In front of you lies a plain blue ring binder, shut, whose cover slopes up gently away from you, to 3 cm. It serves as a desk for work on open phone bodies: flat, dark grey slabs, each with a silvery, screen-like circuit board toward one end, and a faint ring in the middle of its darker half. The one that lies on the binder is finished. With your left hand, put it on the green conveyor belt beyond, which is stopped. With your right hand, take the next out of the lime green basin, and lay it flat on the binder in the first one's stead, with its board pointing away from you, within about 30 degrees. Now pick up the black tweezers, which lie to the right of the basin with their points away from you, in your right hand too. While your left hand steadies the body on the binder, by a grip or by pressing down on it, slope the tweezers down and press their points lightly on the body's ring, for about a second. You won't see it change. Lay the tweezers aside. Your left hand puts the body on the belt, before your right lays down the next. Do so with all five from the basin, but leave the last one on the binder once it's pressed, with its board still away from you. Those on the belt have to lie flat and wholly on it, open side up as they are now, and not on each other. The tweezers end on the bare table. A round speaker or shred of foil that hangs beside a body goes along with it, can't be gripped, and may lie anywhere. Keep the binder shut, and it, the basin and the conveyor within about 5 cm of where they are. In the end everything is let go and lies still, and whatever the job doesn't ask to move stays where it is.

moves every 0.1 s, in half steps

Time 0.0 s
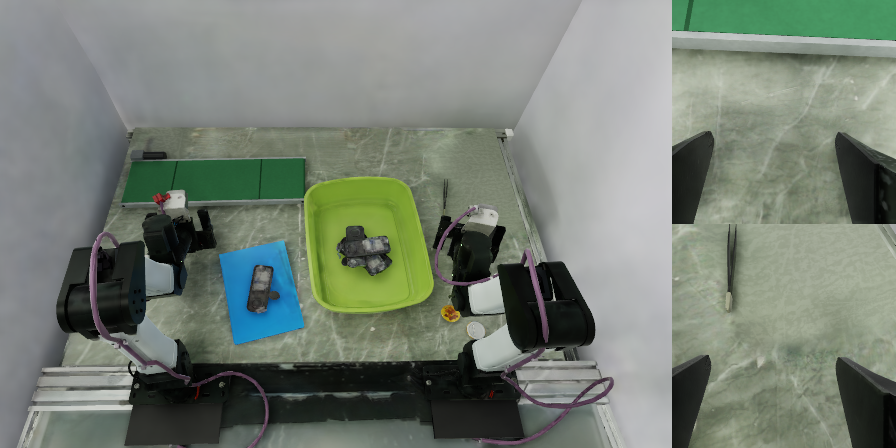C558 R586721390526526593597494475088 L417730394494541591600495508088

L495492491493496499480
L492482484484494499480
L508456462476492501485
L524426451473492505500
L563424434470496507500
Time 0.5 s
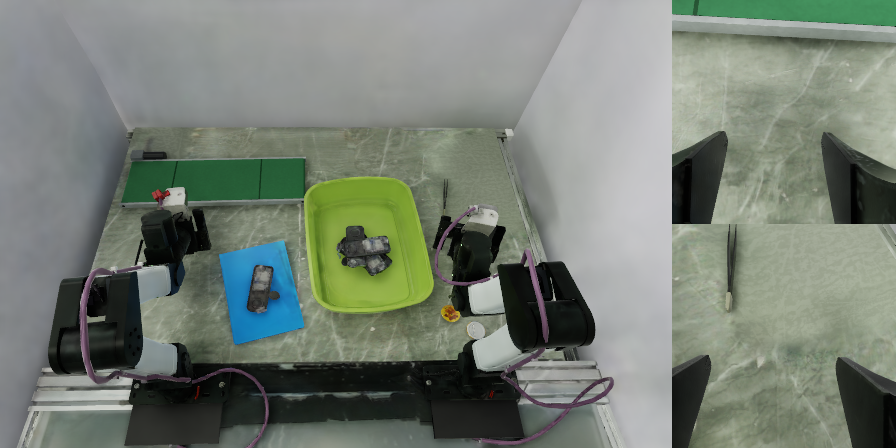C558 R586721390526526593597494475088 L420723388492549587599498510068

L591444415463500508500
L605486398454502508500
L606508391450500508500
L602516398453498509500
L604512406459498508500
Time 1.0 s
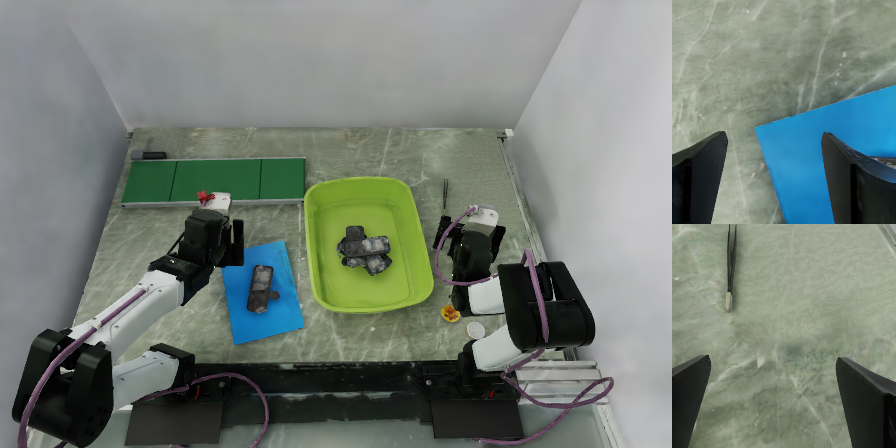C558 R586721390526526593597494475088 L445719371500566575600504497068

L595512422467498506500
L583514435473498505500
L559516454479496504500
L544510468487498500500
L528500485493498499500
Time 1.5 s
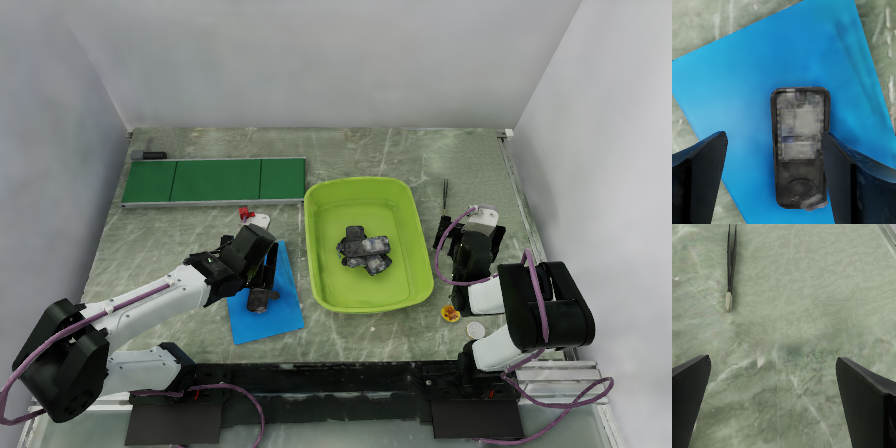C558 R586721390526526593597494475088 L460724359502578562599506490068

L522492495496498497500
L515486503
L513484507
L509484509
L509484509
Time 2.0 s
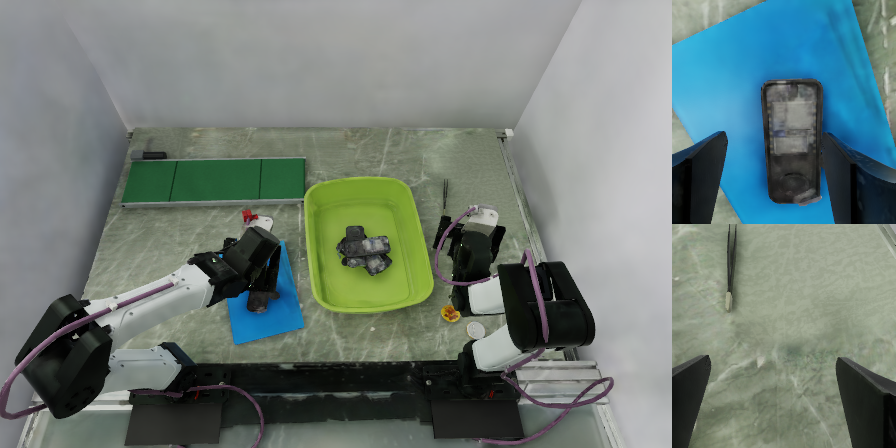C558 R586721390526526593597494475088 L461724357502579561599506489068

L509484509
L509484509
L508484507
L505490504
hold
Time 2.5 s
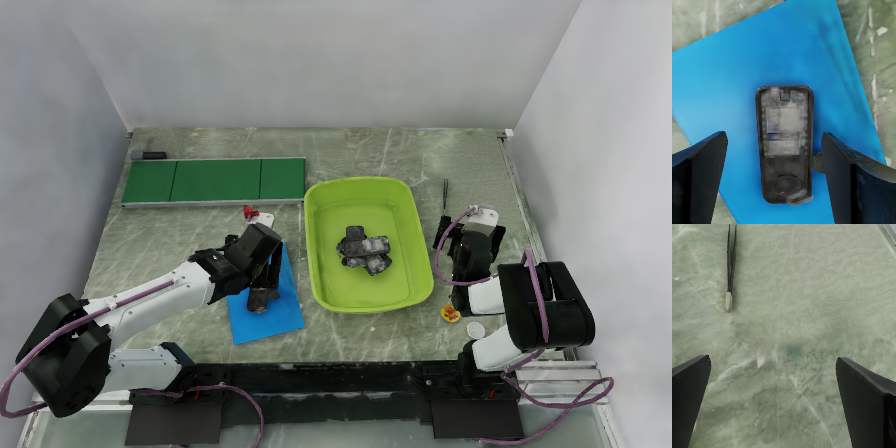C558 R586721390526526593597494475088 L463722359503579562599504490068

hold
hold
hold
hold
hold
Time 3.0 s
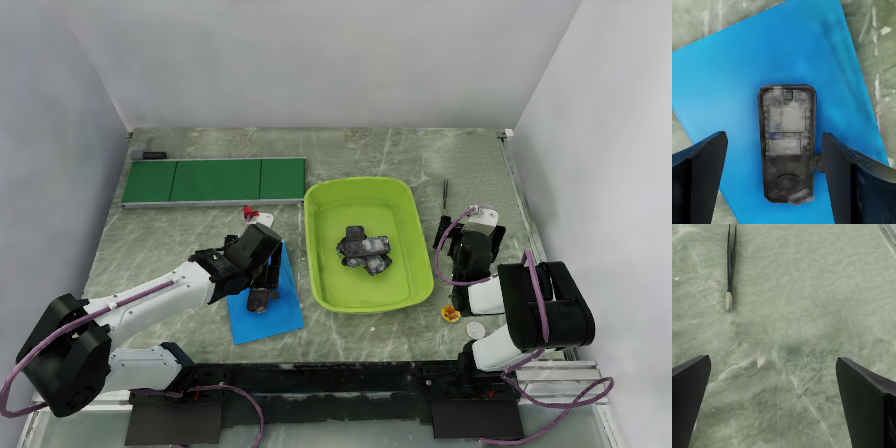C558 R586721390526526593597494475088 L462722358502579562599505491068

hold
L506516503504494500500
L511532508508488498500
L514544506505490497500
L510550502503494496500
L501544497
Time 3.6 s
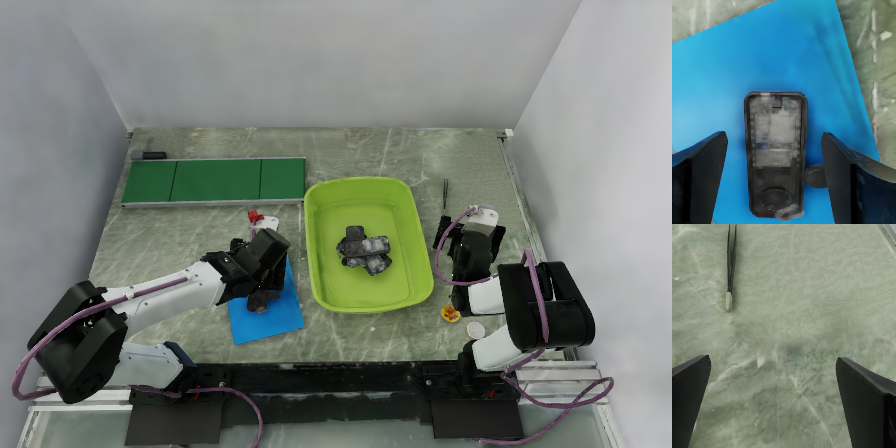C558 R586721390526526593597494475088 L465727359499578562600506494068

L497534495499500498500
L498522496
L497518495
L495518494
L495518494
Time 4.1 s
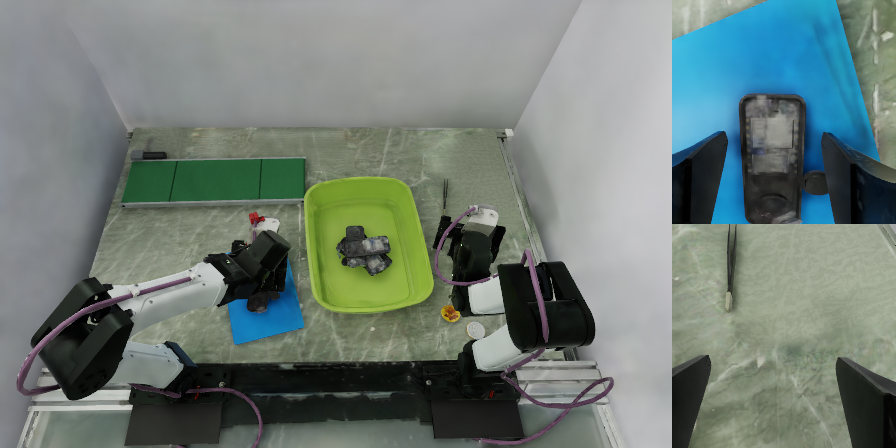C558 R586721390526526593597494475088 L465728359500578563600505494068

L494518492
L494518492
L494516492
L498508496
hold
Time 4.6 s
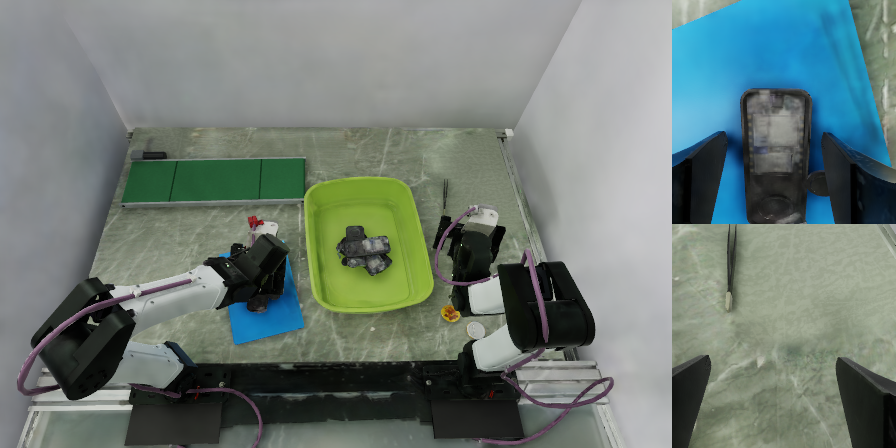C558 R586721390526526593597494475088 L464730358499578562600506494068

hold
hold
hold
hold
hold
hold
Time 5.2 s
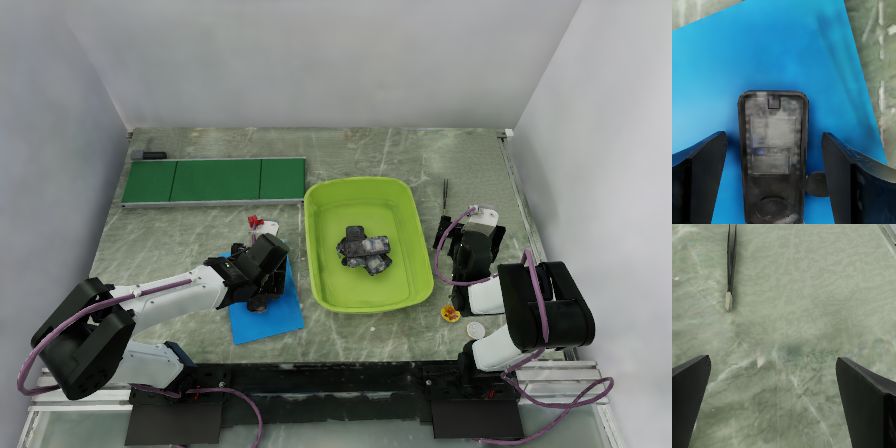C558 R586721390526526593597494475088 L465730359500578562600505494068

hold
L499502498500500500462
L497502499500500500462
L497502499500500500473
L500500500500500500484
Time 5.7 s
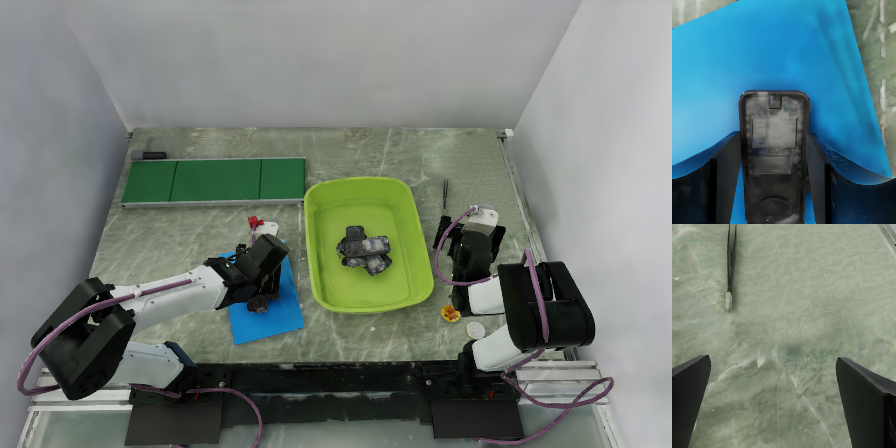C558 R586721390526526593597494475088 L464731358500578562600505494046

L502500499500500500484
L500500500500500500484
R495494496488498504480 L501472497497504499490
R491490491475496508480 L502446495494510501490
R500432487469508527485 L485412519493514499490
R511372490470522542500 L469380550495516496490
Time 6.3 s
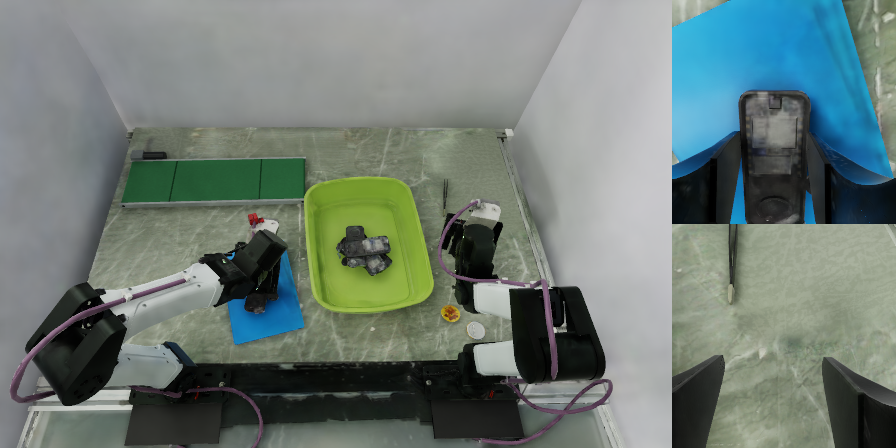C558 R586719388525533591597495476069 L464728357502580559599505490046

R465382475453542567500 L432384600503510494490
R413432450430554586500 L407406620506510495490
R348504428403564604500 L387444626504510498490
R303534410388574614500 L384464629500510500490
R285530402383596610500 L388470632500512500490
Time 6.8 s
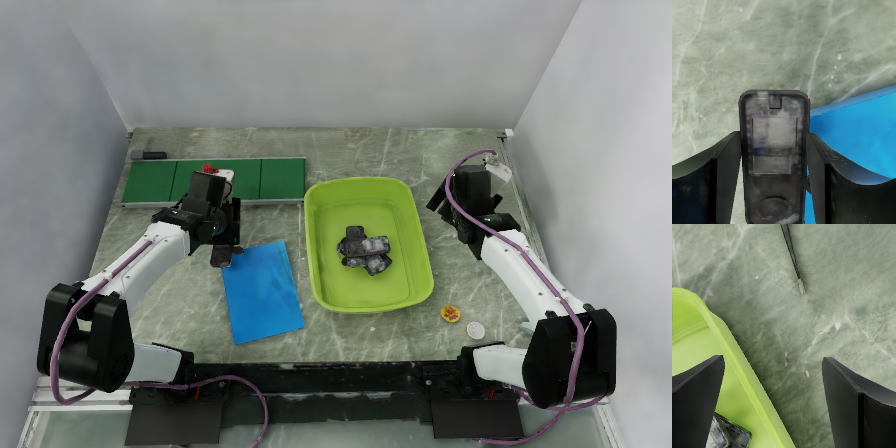C558 R569698391519566573584528453069 L441715381500581559600501499046

R280520397380614603500 L389464638504510500490
R287542401385618582500 L385458640506510499490
R295566403387616565500 L383456639506506499490
R332588414405596542500 L380460634504506498490
R374596426423576522500 L379466628500504500490
